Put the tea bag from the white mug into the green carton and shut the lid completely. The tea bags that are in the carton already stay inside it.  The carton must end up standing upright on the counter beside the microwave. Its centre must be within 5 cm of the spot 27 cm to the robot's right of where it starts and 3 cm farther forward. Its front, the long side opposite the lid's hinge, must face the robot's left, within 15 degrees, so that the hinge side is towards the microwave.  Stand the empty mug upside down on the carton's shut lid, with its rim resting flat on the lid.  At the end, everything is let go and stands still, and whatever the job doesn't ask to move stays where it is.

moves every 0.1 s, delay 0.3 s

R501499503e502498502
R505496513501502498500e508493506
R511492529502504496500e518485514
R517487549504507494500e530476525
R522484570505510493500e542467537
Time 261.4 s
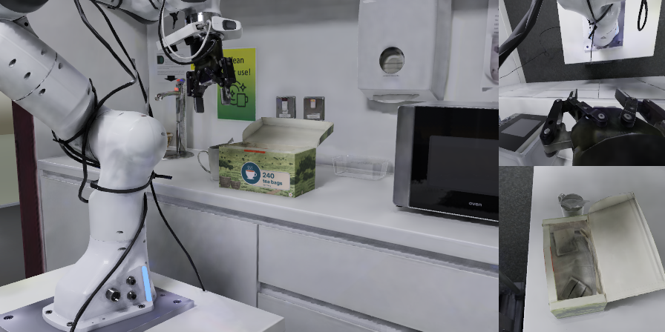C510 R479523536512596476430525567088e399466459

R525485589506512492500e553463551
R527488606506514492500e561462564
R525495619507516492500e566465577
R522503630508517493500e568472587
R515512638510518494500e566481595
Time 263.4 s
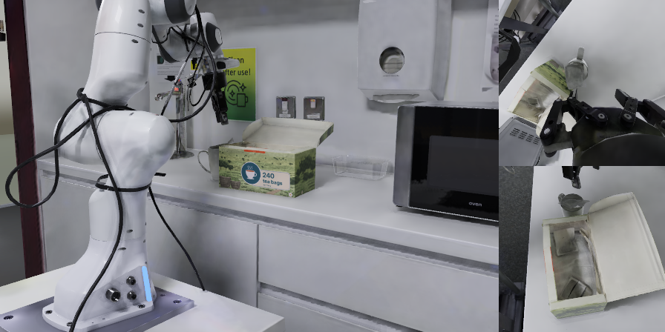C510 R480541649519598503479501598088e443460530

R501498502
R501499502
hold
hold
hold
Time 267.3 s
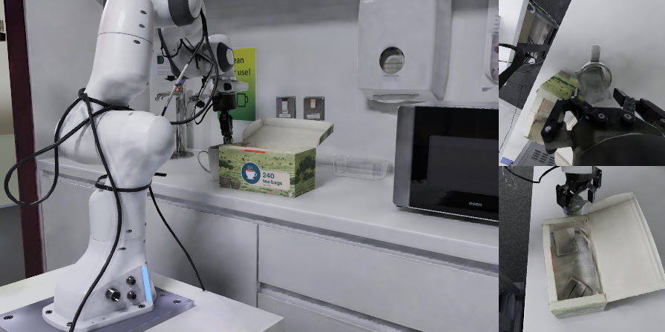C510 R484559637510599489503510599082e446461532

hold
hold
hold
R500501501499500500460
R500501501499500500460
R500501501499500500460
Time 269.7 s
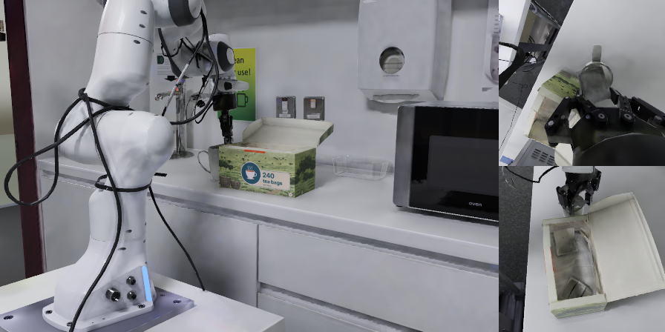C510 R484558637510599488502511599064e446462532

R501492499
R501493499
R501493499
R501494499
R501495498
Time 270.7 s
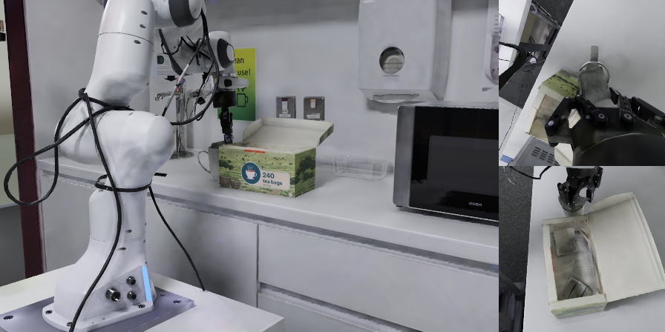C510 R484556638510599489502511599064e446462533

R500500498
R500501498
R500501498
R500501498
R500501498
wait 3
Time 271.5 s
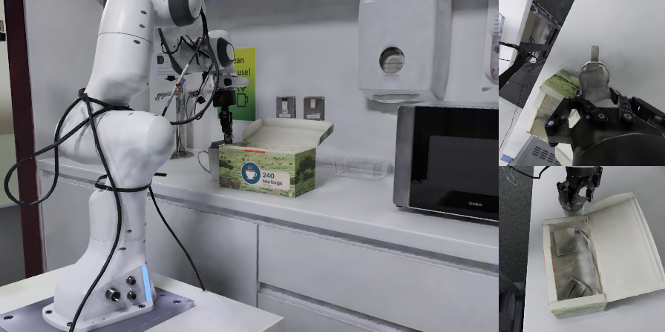C510 R484556638510599488502511599064e446462532

hold
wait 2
R500479503
R501458505
R502446504501498500490
R504443503501497500490
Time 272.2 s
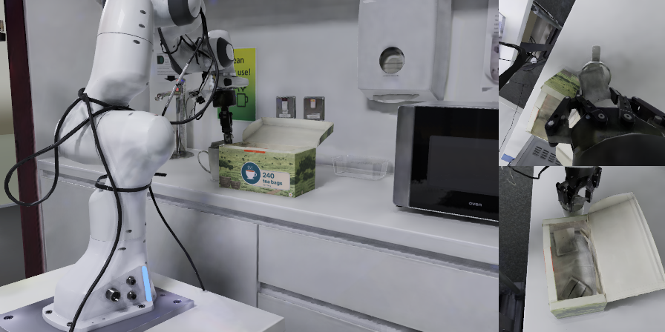C510 R484555637510599488502512599064e446461531

R509456496501491500490
R515469491501486501490
R522484484502481501490
R526493479502478501490
R527499476503476501490
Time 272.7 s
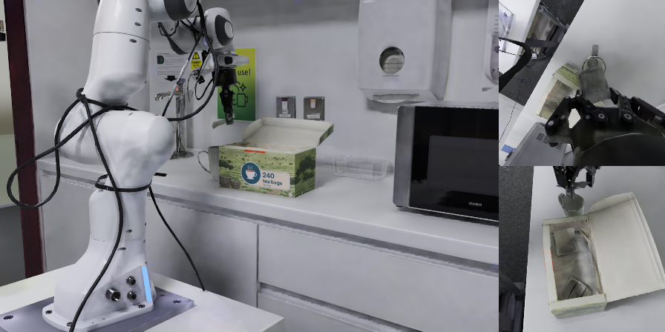C510 R486538637513599491496509599064e444459527

R526501476505476500490
R524501476505476500490
R523500476506476500490
R522499477506475500490
R523499477506475500490
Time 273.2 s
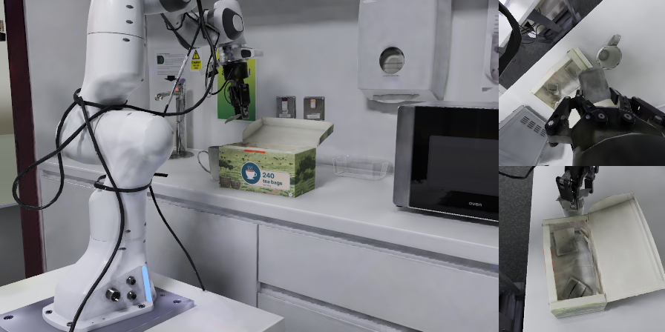C510 R496535629515599497468508594064e443456520

R523499477506475500490
R523499478506475499490
R516500485504483499490
R514500487504484499490
R513499490504485500490
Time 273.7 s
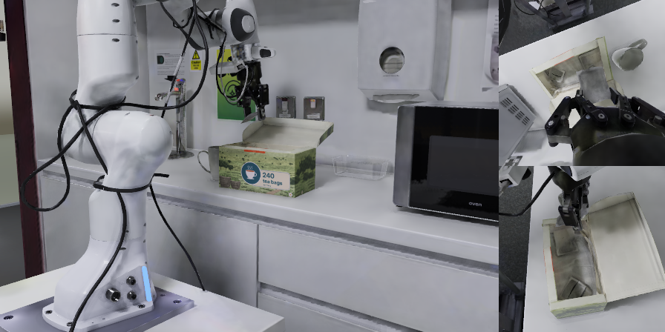C510 R506534620514599506440504580064e441453511

R514499492505485500490
R512499495504490500490
R511499496504491499490
R509499497503492499490
R509499498503492499490
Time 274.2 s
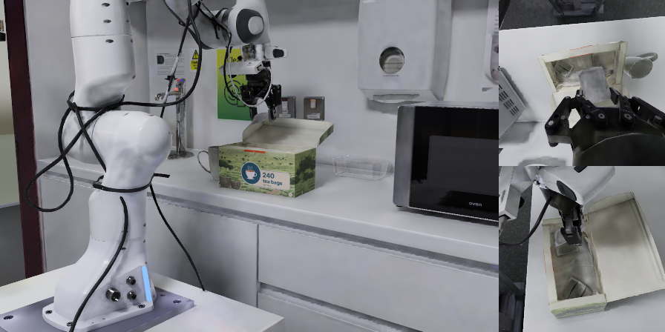C510 R511534614512599512424502565064e440451506

R509498498503493499490
R510498498504493500490
R510498498504493500490
R509498499503494499490
R507498501503496499490
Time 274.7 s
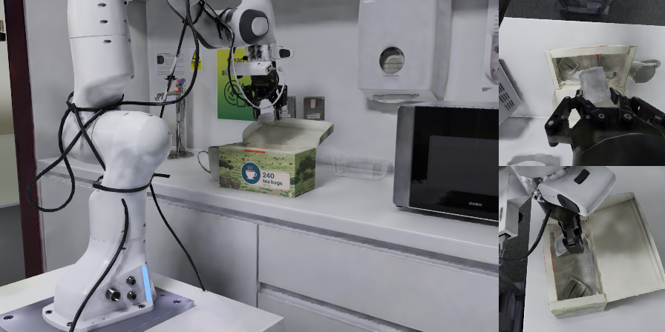C510 R514534611511598515418501557064e439451504

R504498503502498499490
R503498504
R503499505
R503499505
R503499504
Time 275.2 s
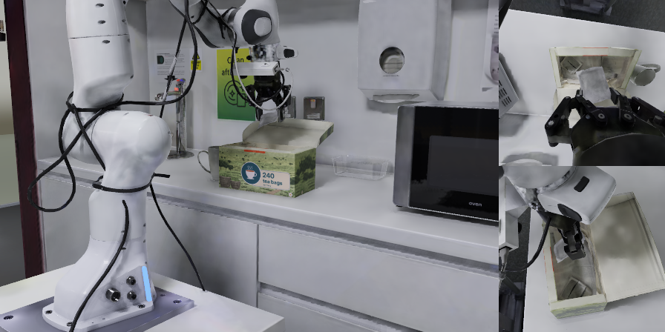C510 R516534609511598516415501552064e439451503

R502500503
R501500503
R500501502
R500501502
hold
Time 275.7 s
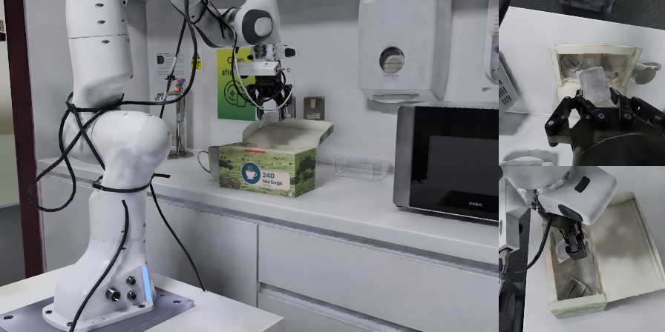C510 R517534610511598518415500552064e439451503

hold
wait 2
R500516501
R499530501
R498543501
R498536500
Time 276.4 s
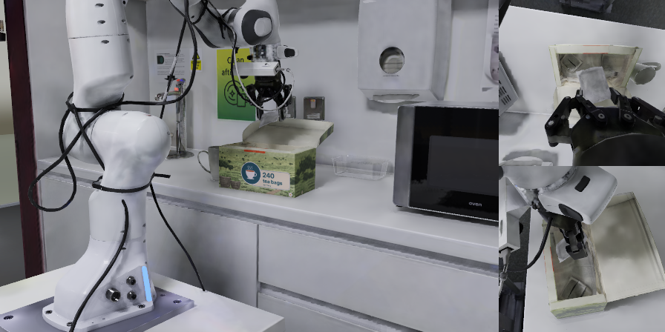C510 R516534610511598518415500552064e439451503

R498537500
R498537500
R498531500
R497535500
R498537501
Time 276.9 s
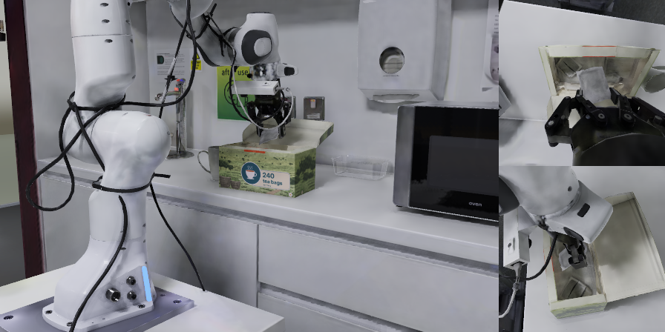C510 R516546610511598518415500552064e441452506

R498527501500500501514
R498517501500499501509
R498505502500499500509
R499499501
R498497501
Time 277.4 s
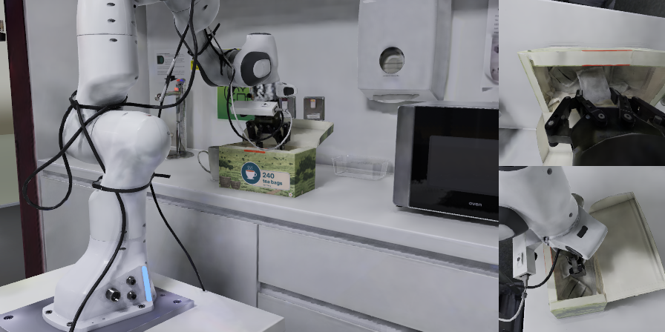C510 R516560610511598518415500553064e444453510

R498497501
R498497500
R498497500
R499498500
R499498500
R499499500
R497478501500500500507
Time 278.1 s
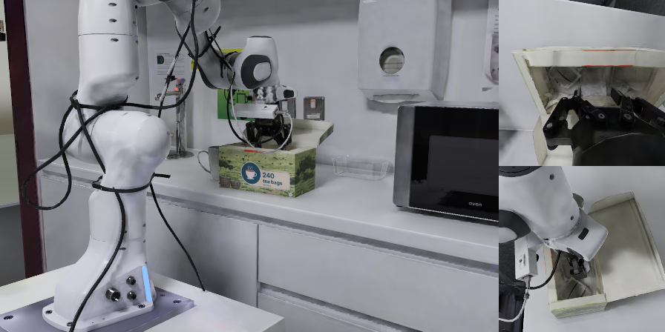C510 R516561610511598518415500552072e444453511

R496457501499500500507
R490449509496499495508
R485448515493499490500
R480461523490498484500
R476474529488499481500
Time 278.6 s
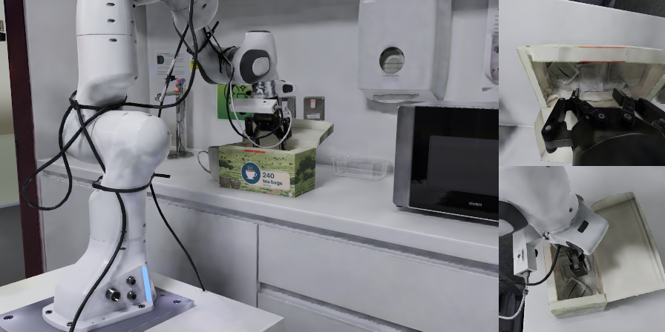C510 R515555612512598519414500551080e443452509

R485488522490500486500
R488491524490501485500
R492491526488500483500
R490489533487500479500
R486487539487500478500
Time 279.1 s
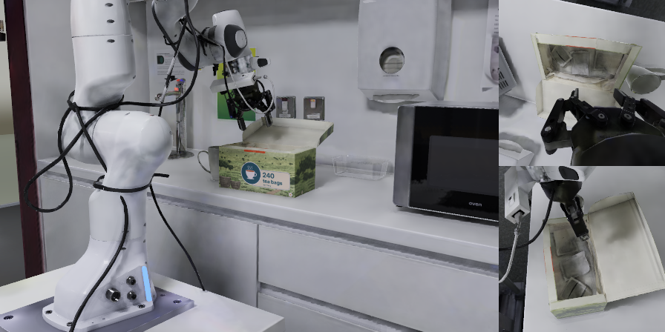C510 R506541620529595512413521544083e438452508

R489489542487500477505
R495491542487500477505
R505496544488500476500
R511500545488500476500
R519505546488500476500
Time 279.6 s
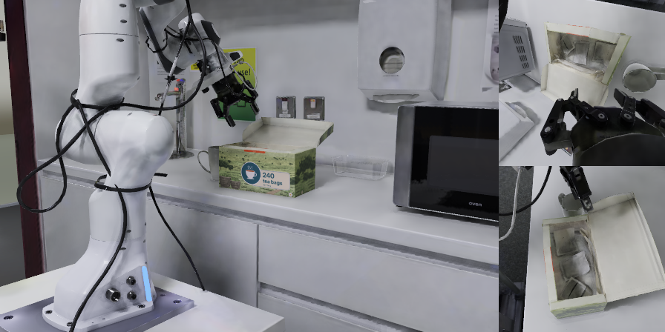C510 R499537629550587502418546535084e438453514

R524508547488500475500
R527510545490500476500
R526511541491500479500
R524510535493501482500
R520506524496502487500
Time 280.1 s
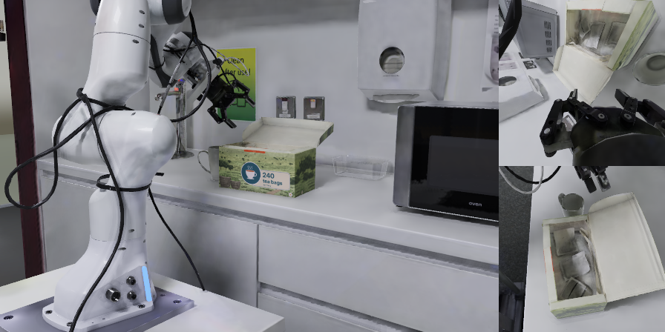C510 R500535644575565493437575518088e441461533

R518503520497502489500
R516500517497502489500
R515500515497502489500
R513501514497502490500
R512503513497502491500
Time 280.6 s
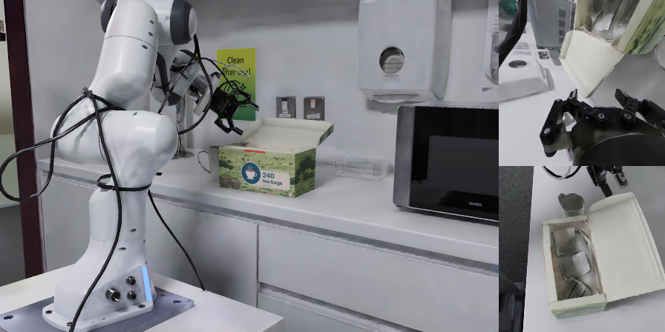C510 R506539654585551491450586510088e442470546

R512502512497502492500
R512502511497501492500
R512501511497501492500
R510501508497502493500
R509500505498502495500
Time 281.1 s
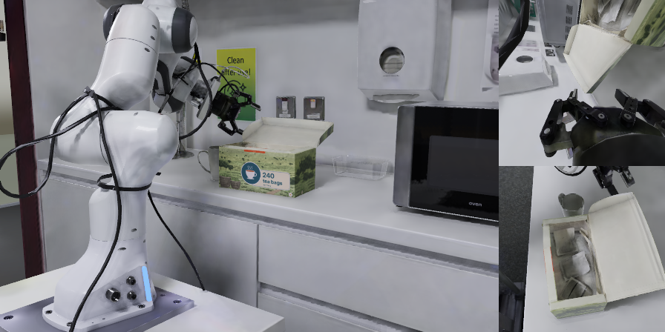C510 R508540658589544490457590507088e442474550

R507499504498502496500
R507498503499502496500
R507498502499502496500
R507499502499502496500
R506501502499502497500
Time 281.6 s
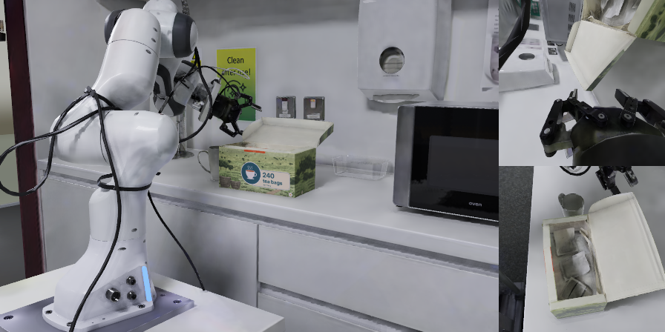C510 R509540660591541490459591505088e442477552

R504501502
R502501501
hold
hold
R499498499
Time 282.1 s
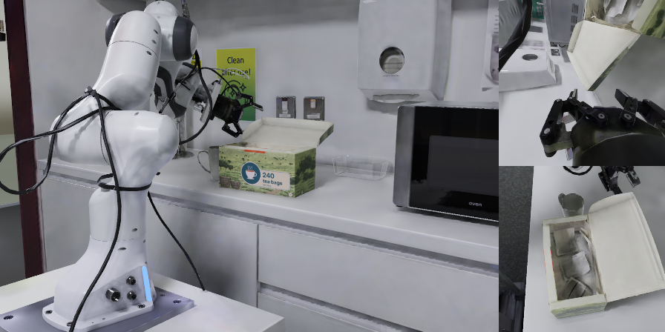C510 R511540660592538488462593505088e442479554

hold
hold
hold
hold
hold
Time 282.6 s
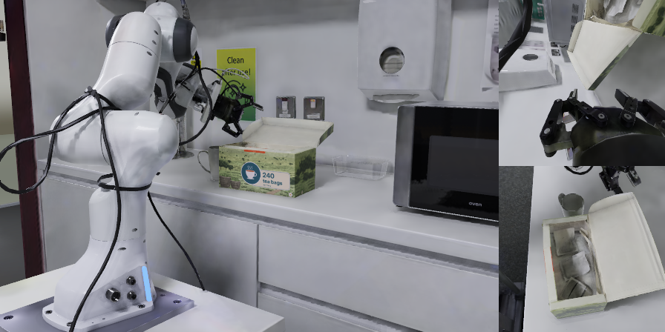C510 R511540661592537488463593505088e442479555

hold
hold
hold
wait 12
R511503495
R522505489500499500500
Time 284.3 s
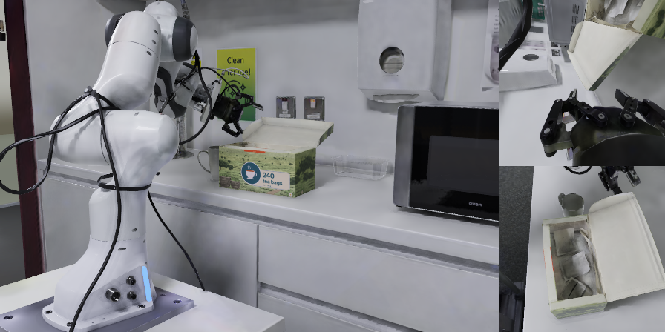C510 R511540660592537488463593505088e442478554

R529503484
R533500482
R522483484502499501500
R510468485502500502500
R499458484502501505500
R492456480502503508500
R490461472502505512500
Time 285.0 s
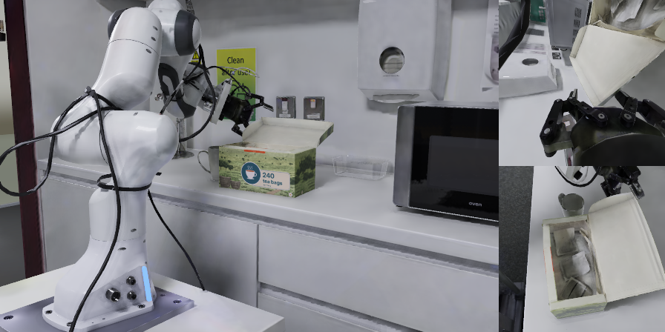C510 R519539654592537485463593505088e444475550

R490467466501506514500
R491477463499506517500
R491484461498505520500
R492492464497501520500
R493497468497497520500
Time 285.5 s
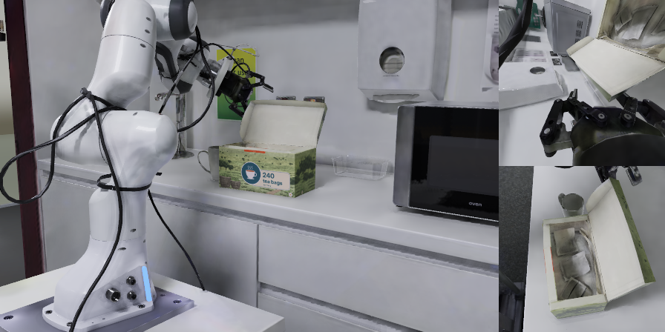C510 R517523646586548482453588509088e442467541

R493504471496492520500
R494508474497487520500
R495512477497483520500
R495513478498481520500
R494515479498480520500
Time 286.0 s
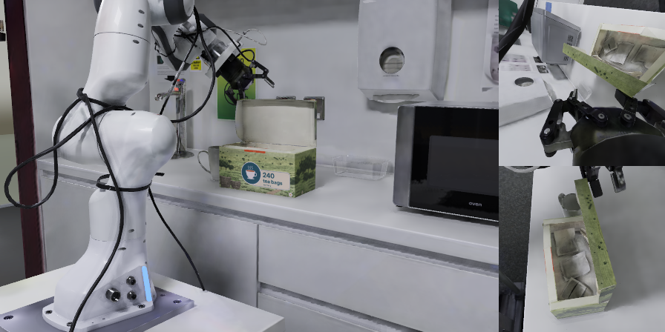C510 R514520633572566479433574505088e442460530

R495515479498480519500
R496515481499481518500
R496516483499482517500
R495518485500483517500
R495520486500483518500
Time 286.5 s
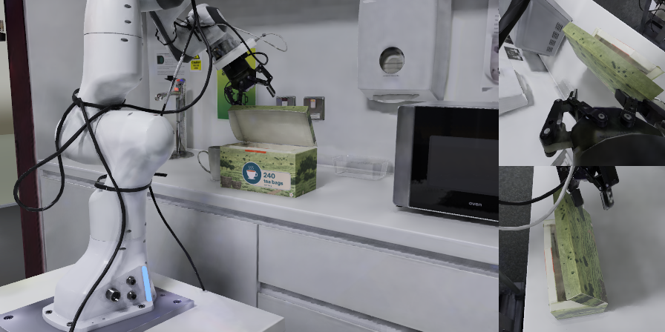C510 R511525625557581488418556487088e441455519

R494522489500483518500
R495523491500483518500
R494524494500482517500
R494524497501481516500
R494526499501480515500
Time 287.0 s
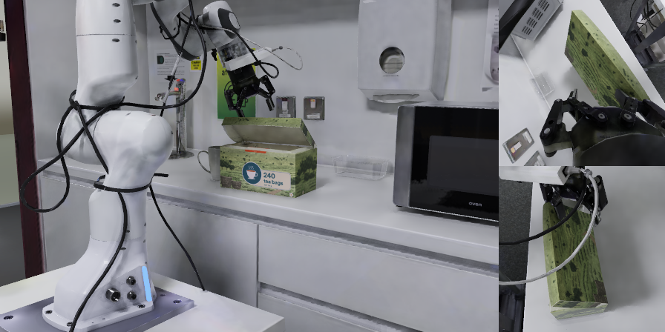C510 R508534616536593494412532466088e439452511

R494528501501479515500
R495528503501480513500
R497529506502482511500
R500530511502484507500
R502532514502485503500
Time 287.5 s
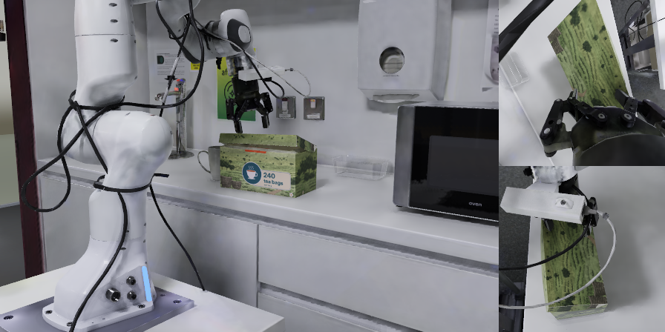C510 R503545612516599497418511444088e440452510

R505523514502489501500
R505513514502494501500
R506512513502497500500
R506512512502498500500
R504500512502492501500
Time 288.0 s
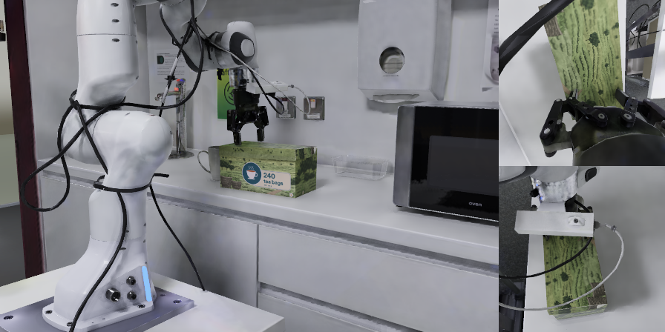C510 R501553611509600498428505431088e441453511

R502489512501486501500
R493487510500481503500
R485485508500478504500
R477485507499477505500
R473486506499477505500
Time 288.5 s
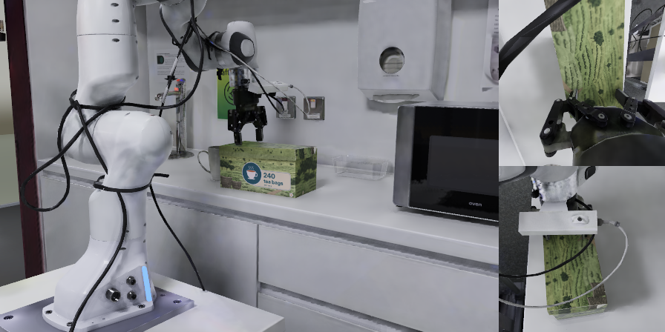C510 R500552611508600498435504424088e441453511

R471488505499477506500
R471489503499477506500
R473491502499479506500
R477492502499481505500
R480492503499484504500
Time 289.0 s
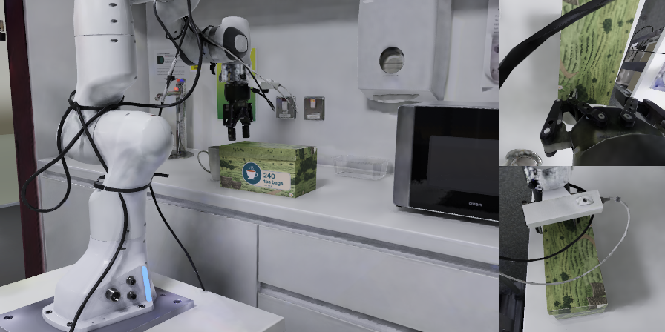C510 R492549611503600497459499409088e439452509

R487493504500489503500
R489494505500491503500
R490494505501492503500
R489494505501492503500
R489493505501492503500
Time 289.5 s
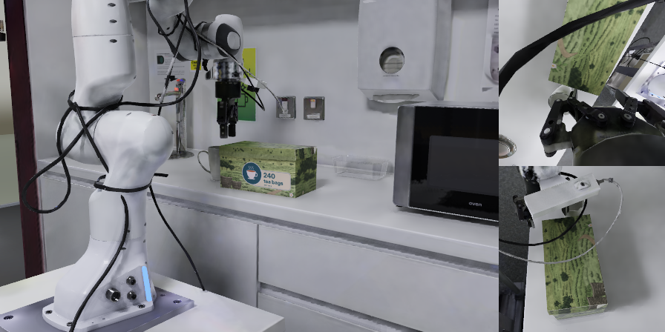C510 R484548610499600494478494403088e438452508

R488493504500492503500
R489493505500492503500
R492494505501495502500
R495494506501497501500
R498494507
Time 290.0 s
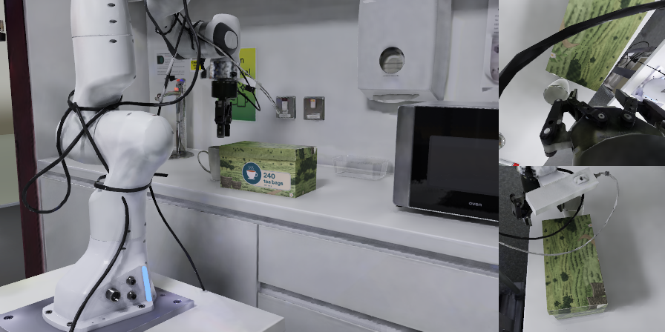C510 R481548609497600493488493401088e437452507

R498495507
R499495507
R499495506
R499495506
R500495506
R501496505
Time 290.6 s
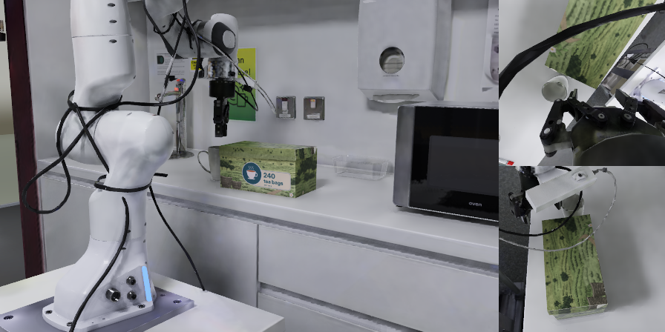C510 R479548609497600492491492401088e437451507

R501498503
R501500502
hold
R501502501
R501502501
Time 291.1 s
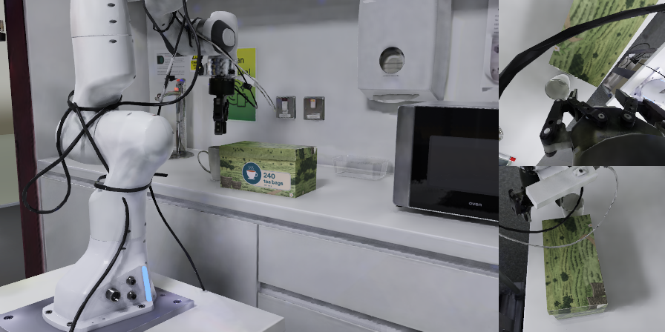C510 R479546611497600494492494401088e437451507

R501502501
R501502501
R501501501
hold
hold
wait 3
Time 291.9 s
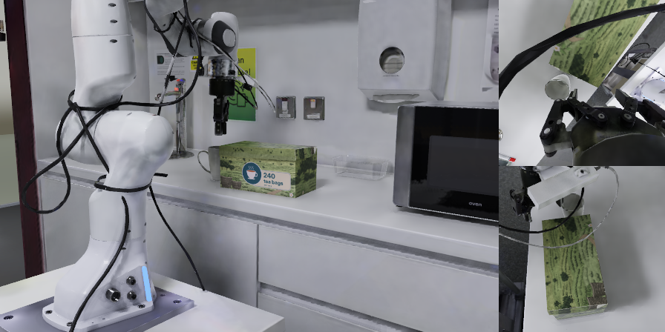C510 R479547611496600493492493401088e437452507

R498506500501502501500
R497513500501505501500
R497523500501504500500
R498532499501504499500
R499538500502503499500
R499541501502503498500
R506530504502503498500
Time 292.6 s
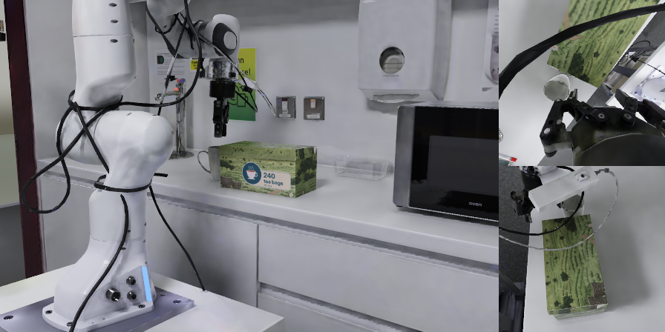C510 R479549611495600493491492401088e438452508

R513518508502503498500
R521508514502505498500
R528503519502508498500
R534501527502513498500
R539502531501517498500
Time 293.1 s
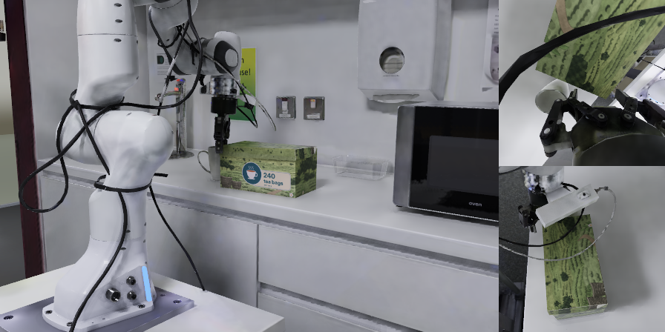C510 R479560611494600492490492401088e439453512

R544504532500521498500
R547505532500522499500
R548505530499523499500
R548505529499524499500
R549505527498525499500
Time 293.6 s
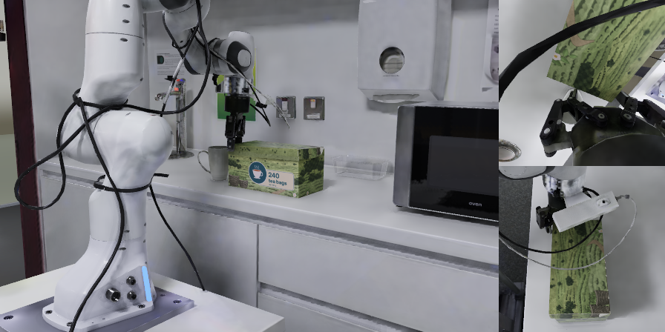C510 R490559620494600496475494403088e445456520

R549505525498525499500
R551505522498525499500
R552505521498525499500
R553505517498525499500
R554505515498525499500
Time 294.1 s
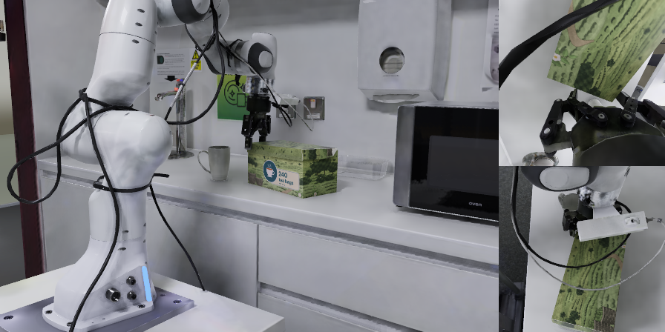C510 R506559629492600498449494414088e453462530

R554504511498525498500
R554504508498525498500
R553504504498525498500
R553504500498524499500
R553504496498524499500
